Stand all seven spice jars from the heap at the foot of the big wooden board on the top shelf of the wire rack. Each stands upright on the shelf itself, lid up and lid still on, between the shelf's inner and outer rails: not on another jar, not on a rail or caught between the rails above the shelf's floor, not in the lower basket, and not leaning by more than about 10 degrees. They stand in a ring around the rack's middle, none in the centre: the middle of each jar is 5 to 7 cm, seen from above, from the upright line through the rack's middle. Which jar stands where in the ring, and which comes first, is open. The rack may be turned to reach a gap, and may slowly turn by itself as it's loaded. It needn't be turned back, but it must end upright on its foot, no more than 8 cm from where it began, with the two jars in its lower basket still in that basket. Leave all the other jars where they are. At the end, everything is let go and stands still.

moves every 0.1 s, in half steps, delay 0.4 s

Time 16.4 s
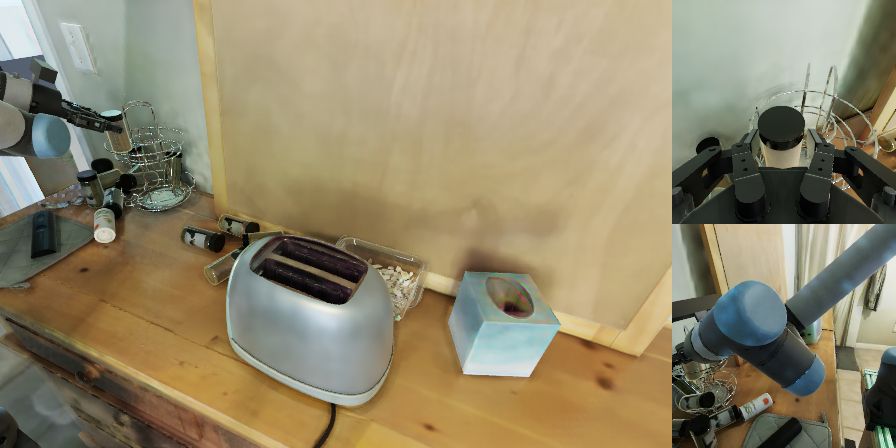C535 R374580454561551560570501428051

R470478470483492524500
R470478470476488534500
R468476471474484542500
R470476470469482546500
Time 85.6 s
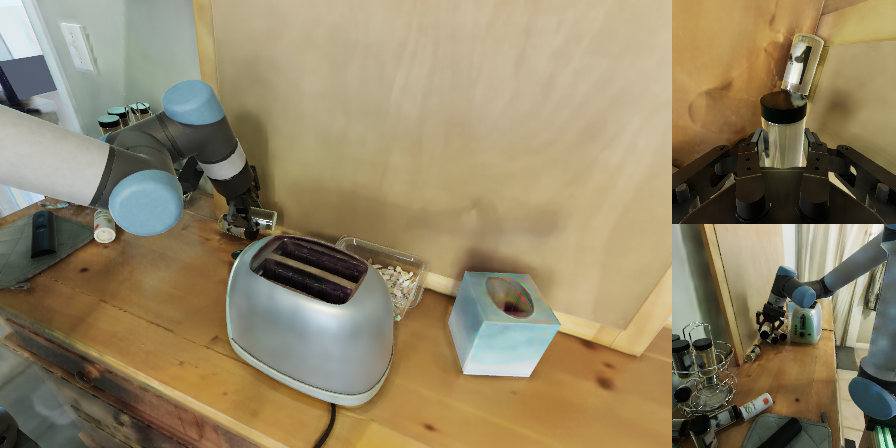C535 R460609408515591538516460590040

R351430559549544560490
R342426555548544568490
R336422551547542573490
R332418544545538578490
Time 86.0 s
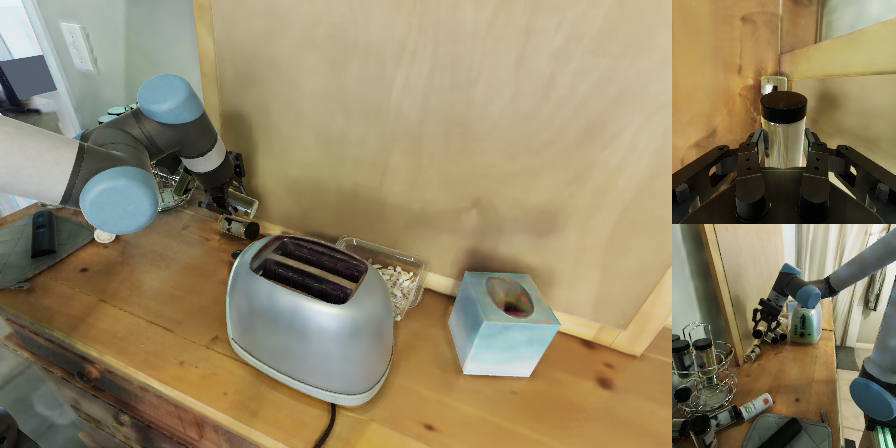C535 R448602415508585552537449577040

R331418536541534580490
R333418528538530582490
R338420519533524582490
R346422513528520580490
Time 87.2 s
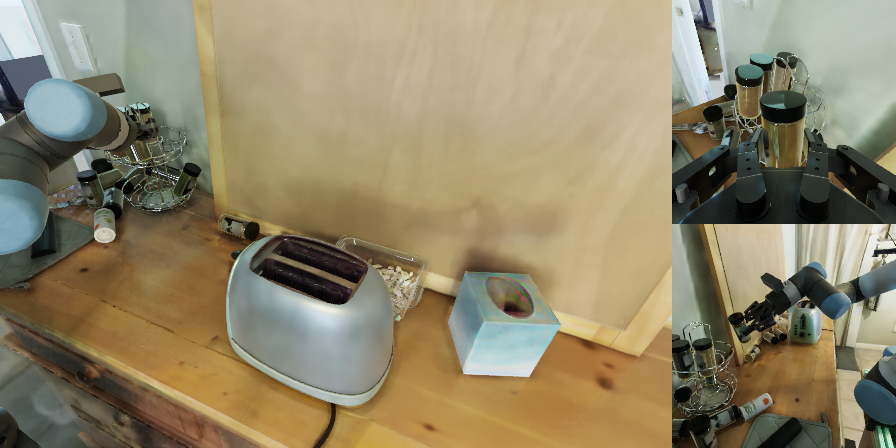C535 R397575425475547585593486535040

R483498497501500506490
R488502499
R492504497
R493504499
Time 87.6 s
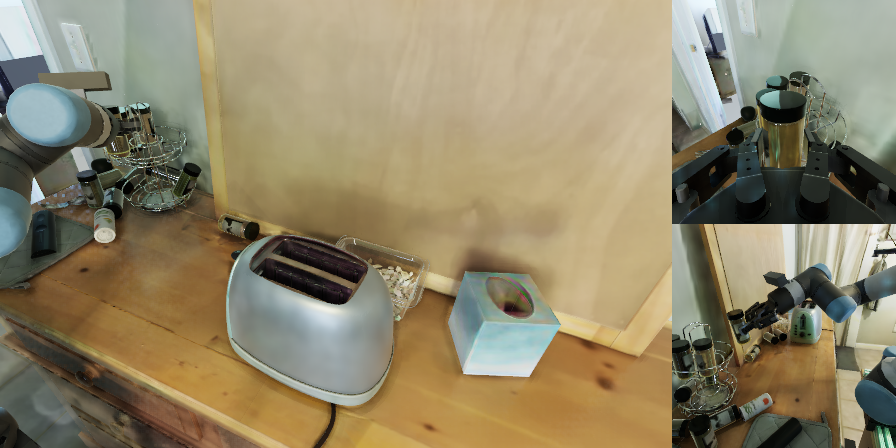C535 R389571425470540587594499533040

R495502498
R497502499
hold
hold
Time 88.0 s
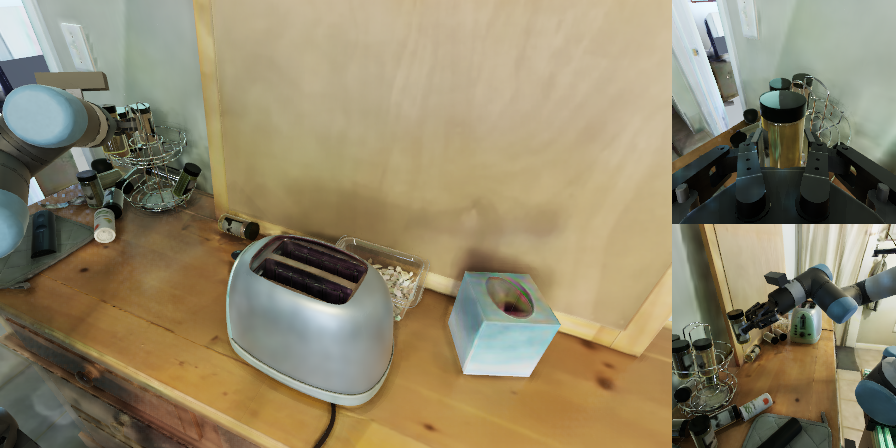C535 R388571424469539587594500533040

hold
R501500511504500503490
R500500522509500505490
R498500532513500505490
R494500538517500507490
R493500541517500507490
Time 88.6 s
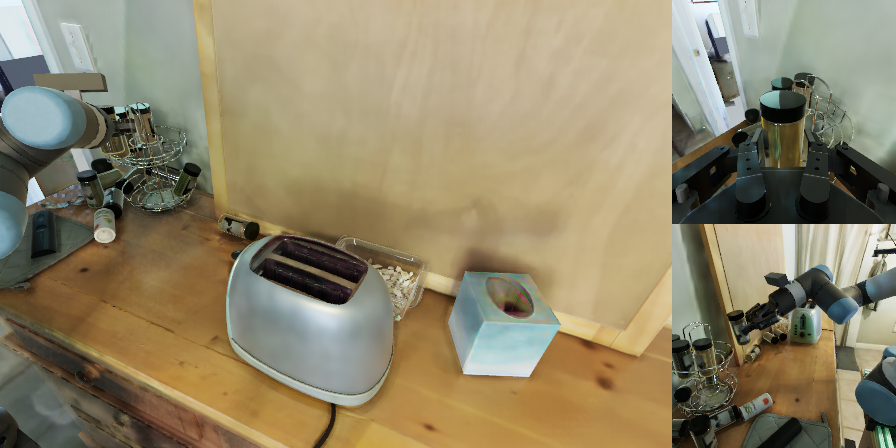C535 R388571424469539587594501533040

R492500542519500506490
R492502544519500506490
R492502544520500508490
R492506544520500508490
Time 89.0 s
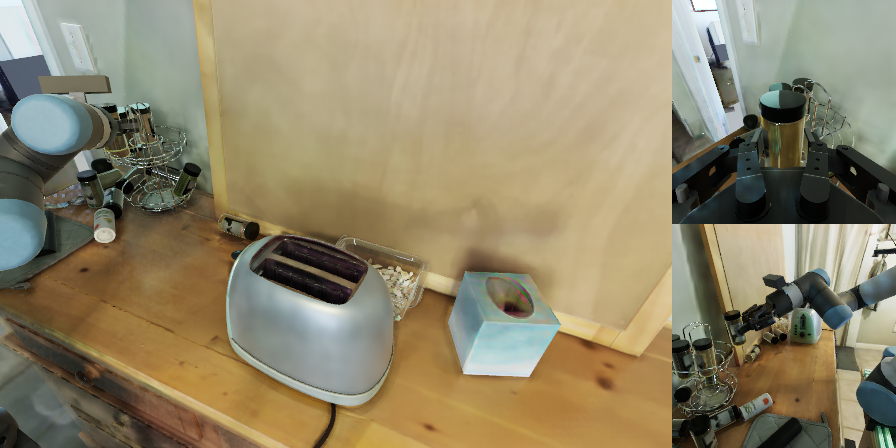C535 R388571428468534588594501533040

R492508542521500507490
R493516537516500506490
R494524529512500505490
R497532521508500503490
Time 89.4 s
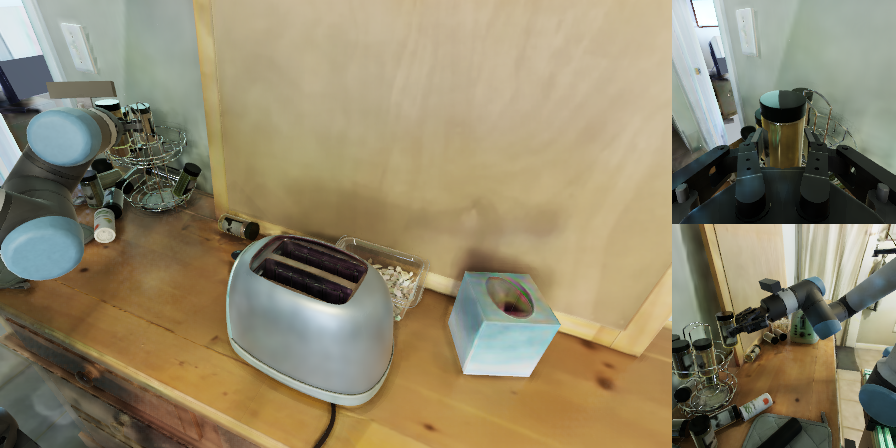C535 R387571433468526591594501533040

R498536514
R501540511
R502542508
R501544506
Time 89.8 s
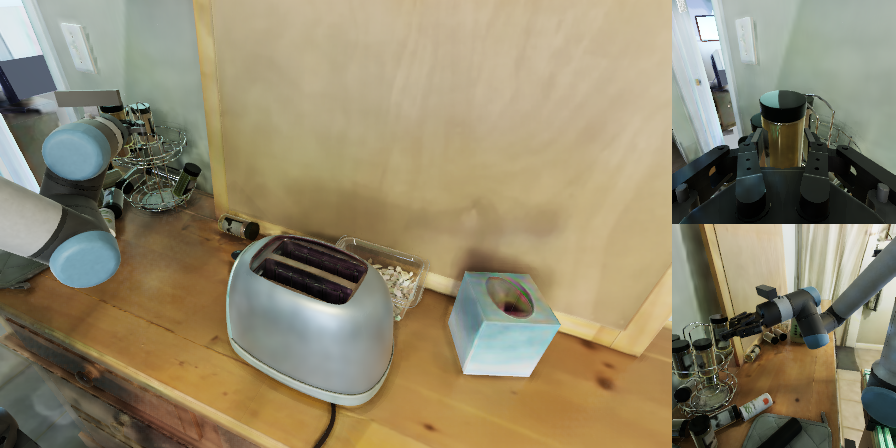C535 R386573437467519592594501533040

R500546504
R499540503
R499534503
R501526502498500501514
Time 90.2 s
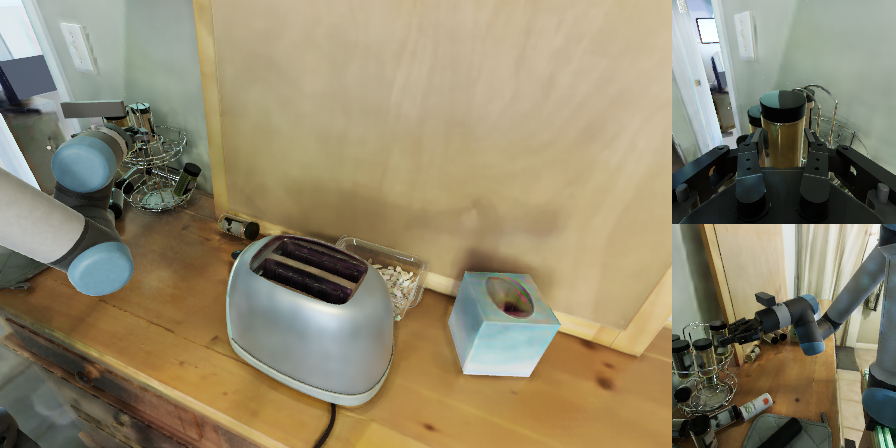C535 R385577438467517593594501533040

R501518502498500501511
R501512502498500501511
R501508502500500500511
R506504490500502500510
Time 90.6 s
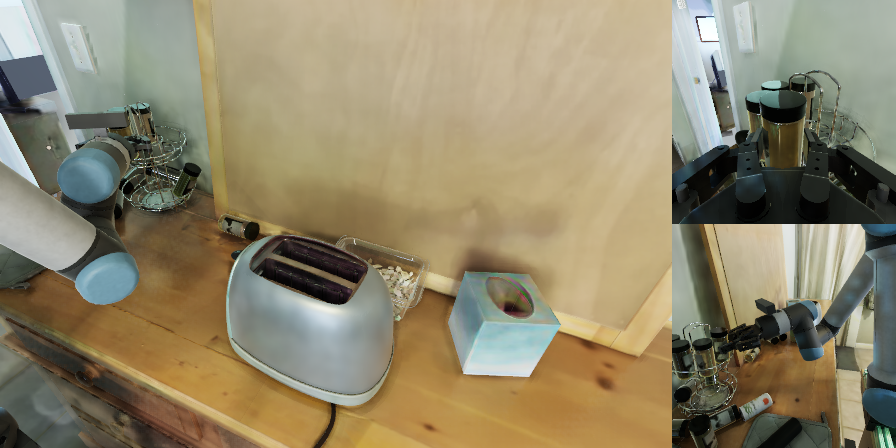C535 R385582439467517593594501533040

R510500480
R514496469
R515494462
R517492458
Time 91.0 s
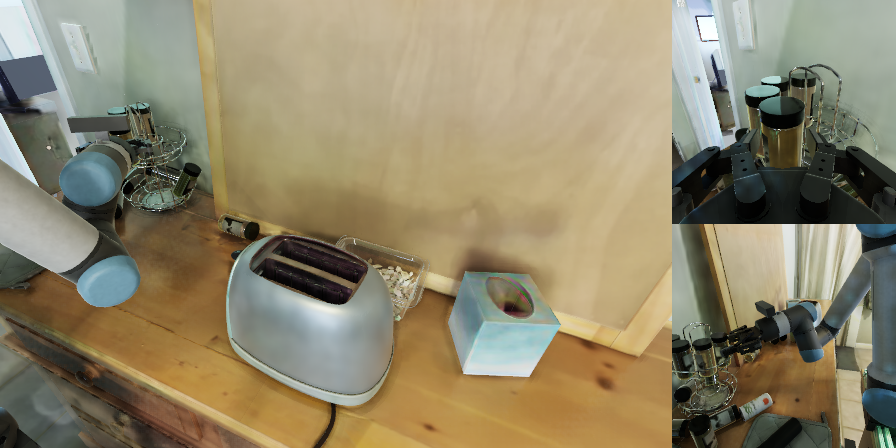C535 R385584439467518593594501534051

R517490456
R518490455494500496500
R518490455488500495500
R517492454480500492500
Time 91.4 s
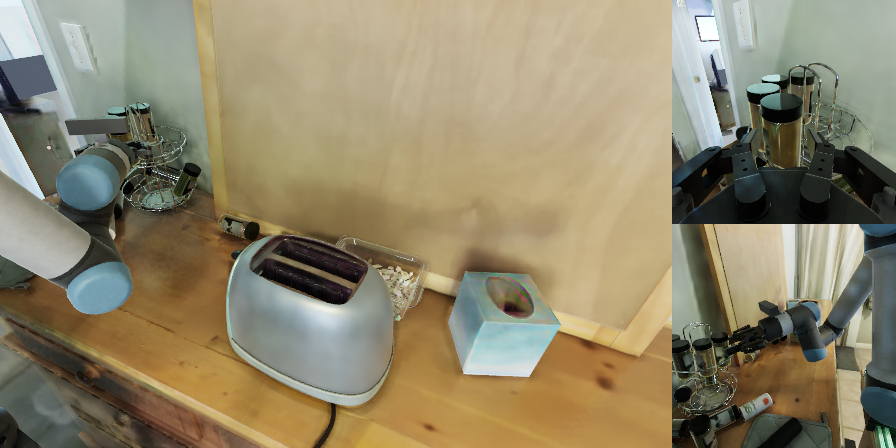C535 R386583435467518593594502533051

R517492454476500492500
R517494452472502489500
R517494452471502490500
R516496450468502489500
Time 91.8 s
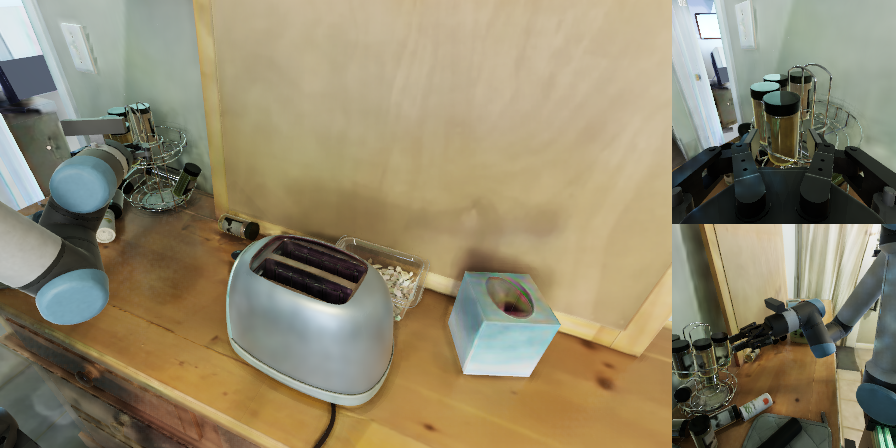C535 R388582430467521592594501533051

R517494452468500489500
R515488453467500487500
R514482455464500486500
R513472463464500486500
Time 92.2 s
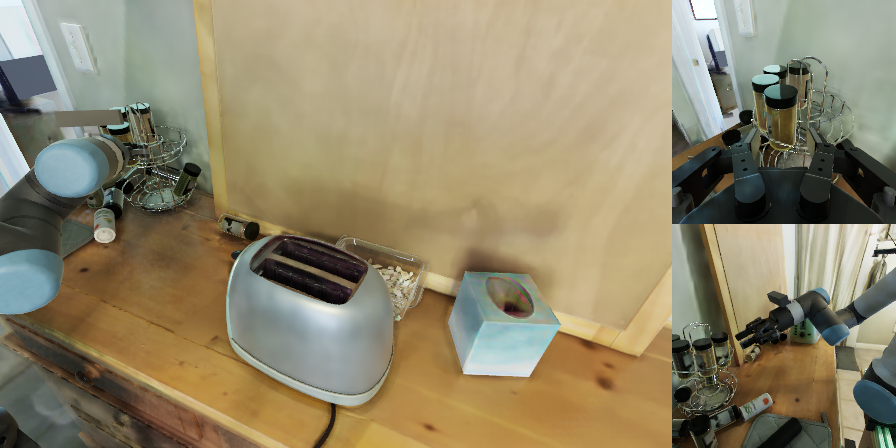C535 R390582425469533589595501532051

R510464471464502486500
R508458480464502486500
R505454488467502487500
R503452492467502487500
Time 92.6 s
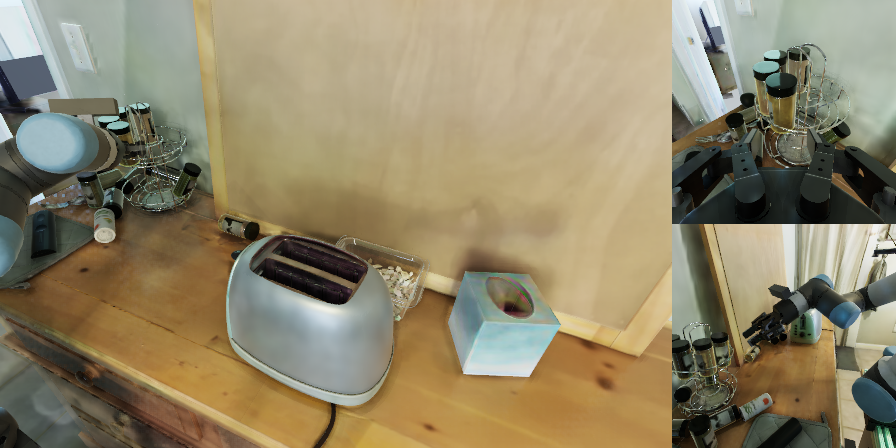C535 R392581420471545584595501532051

R503450496467502487500
R503448496467502487500
R503448496467500487500
R501460497476500492500
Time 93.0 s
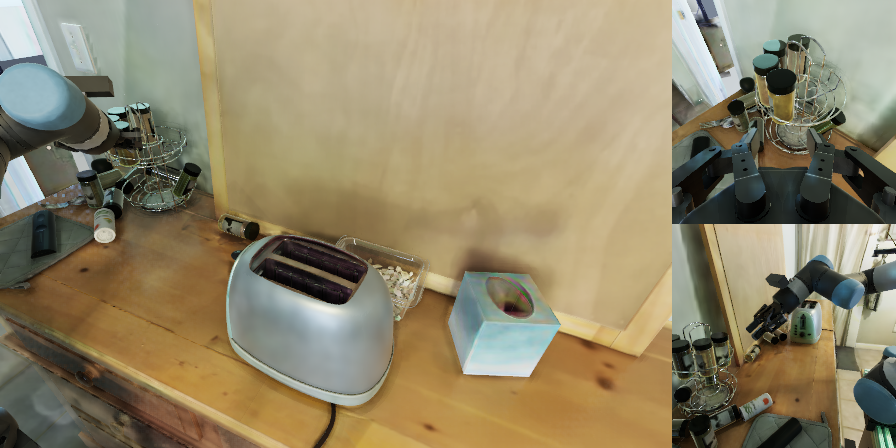C535 R393577417474560576595501531051

R502472499484500494500
R502482499492500497500
R502488499
R503492501
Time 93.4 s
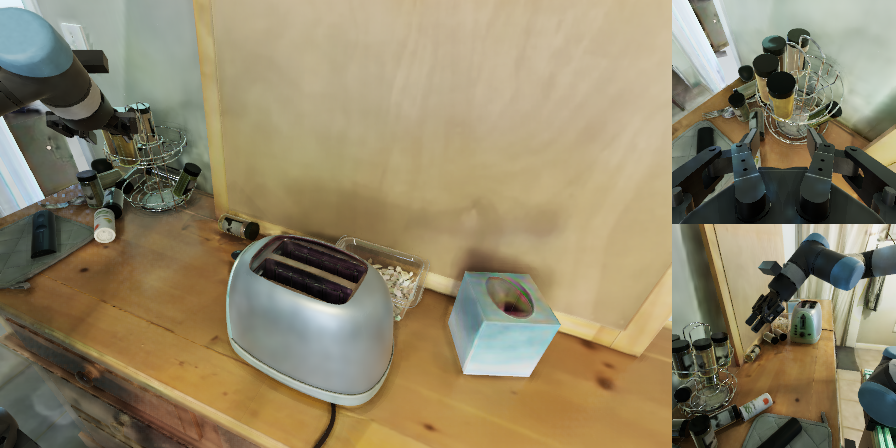C535 R393571417478571567595501531051

R503494501
R501496502
hold
hold
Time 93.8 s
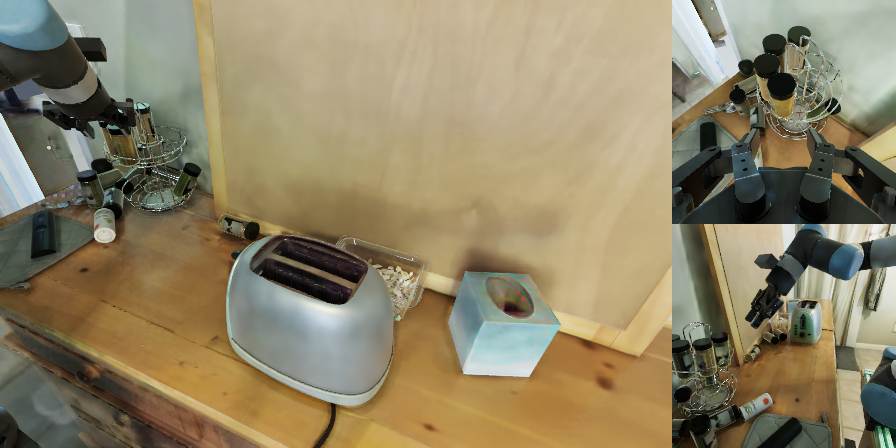C535 R393569417478573565595501531051

hold
hold
R501498502499500498500
R504494509493496495500
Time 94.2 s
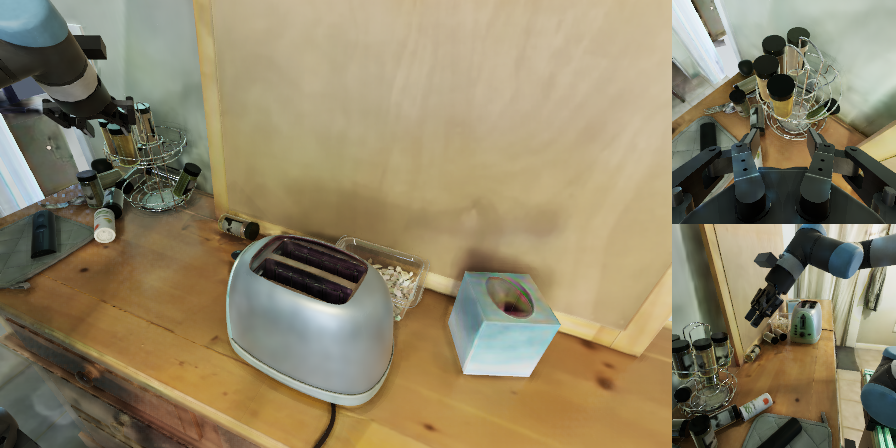C535 R393569417479573564595501531051

R508486521485490492500
R513476536476482487500
R515470553464474482500
R516464570457466476500
R513462585450460471500
R506462599448454465500
R498466610446450462500
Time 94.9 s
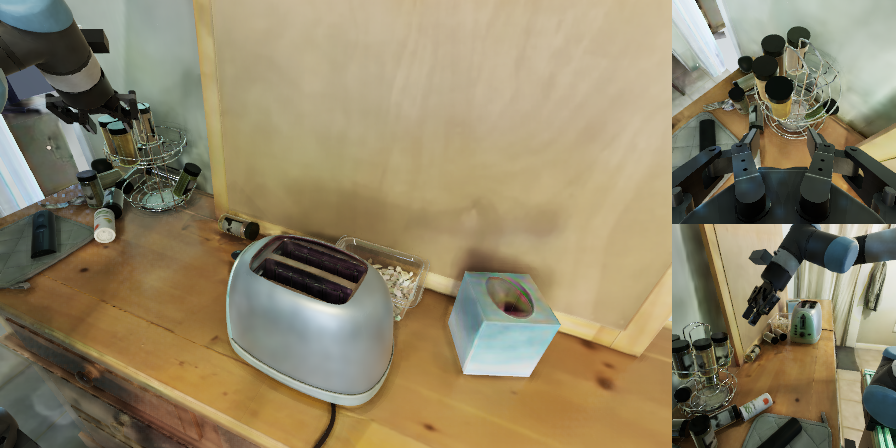C535 R394567420479578558594499535051

R489470614447448459500
R481476616449446458500
R472480612453448458500
R467486601459452462500
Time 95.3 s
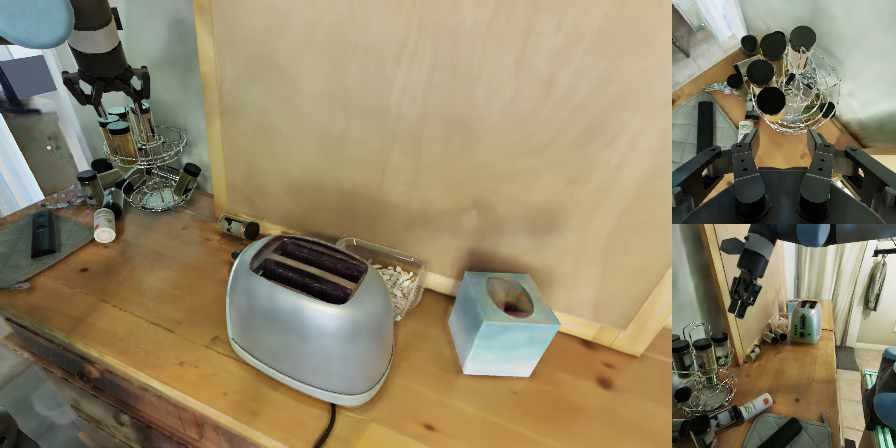C535 R396562430481591537586497551051

R468490585466460467500
R473494564477470476500
R482498540485480483500
R489500523491488491500
